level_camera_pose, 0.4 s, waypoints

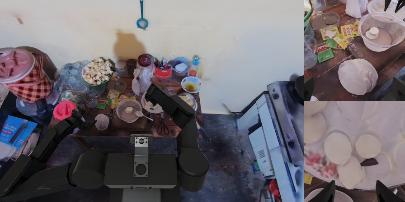R 10 1148 662, -18 98 -6, 76 10 -64, 51. L -359 991 474, 49 57 66, 80 0 -60, 99. Camera 1219, 1 86 51, 100 -1 0
R502787416482598494576510436051 L410748369549557566580500440099

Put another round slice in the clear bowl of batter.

R498795415480598494577512438051
